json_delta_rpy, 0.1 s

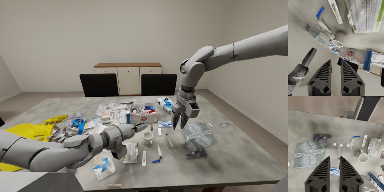R 218 -172 137, 5 1 -100, -17 99 0, 40. L 217 34 149, 72 -60 -34, 48 79 -38, 40. Base. Camera -242 26 574, 89 0 -46, 0 -100 0

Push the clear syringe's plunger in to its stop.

{"done": true}
